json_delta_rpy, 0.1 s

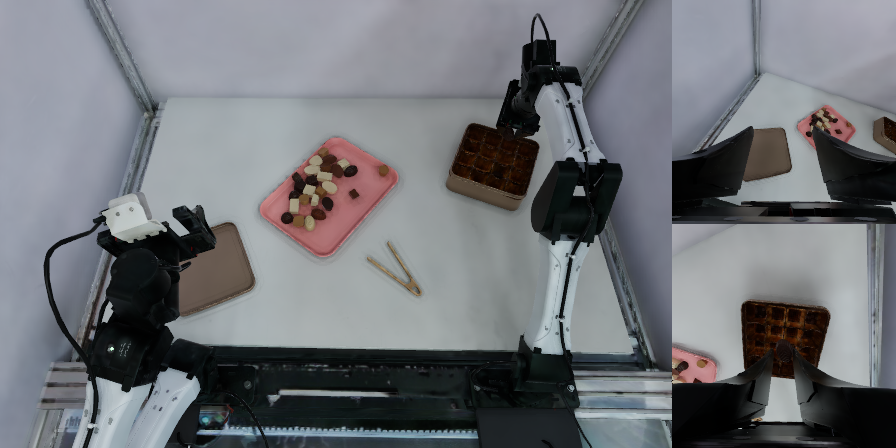R 551 -345 138, 50 -13 -86, -30 -95 -3, 26. L 213 324 296, 97 22 -7, 23 -95 21, 90. Camera -178 35 946, 51 2 -86, 2 -100 -1

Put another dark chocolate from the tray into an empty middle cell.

{"right": {"position": {"x": 0.2, "y": -0.1, "z": 0.5}, "rotation": {"roll": -0.1, "pitch": 0.0, "yaw": 0.1}, "grip": 0.10}}
